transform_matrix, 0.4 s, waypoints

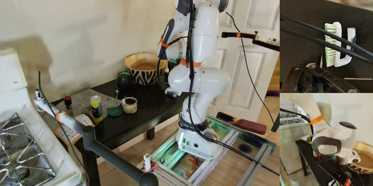R 340 -316 78, 0 0 -100, -5 100 0, 88. Camera -426 849 859, 57 -63 -52, -74 -67 0
matrix: -0.999 -0.052 -0.004 0.340 -0.052 0.999 0.002 -0.316 0.004 0.002 -1.000 0.078; gripper: 0.088

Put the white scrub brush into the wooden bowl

matrix: -0.997 -0.081 0.006 0.335 -0.081 0.997 0.001 -0.324 -0.006 0.001 -1.000 0.014; gripper: 0.087
